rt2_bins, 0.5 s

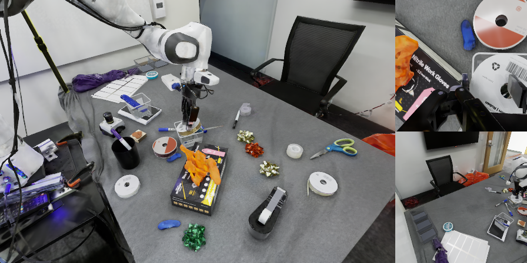R 558 -216 111, -34 -13 -93, 28 93 -24, 53. Camera 255 -751 616, 41 63 -66, 81 -59 -5

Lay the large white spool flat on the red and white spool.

0 128 128 128 127 127 129 101
